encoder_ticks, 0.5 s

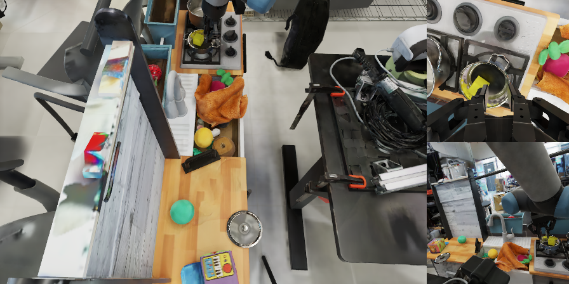R joints -213 -42 92 -152 -90 130, 670 -280 225, 17 -11 -98, -28 95 -16, 28. Camera 600 450 886, 3 -44 -90, -100 -7 0
-379,1570,3099,315,1026,3525,28

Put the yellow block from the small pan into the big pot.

-416,1567,3123,213,1088,3914,40
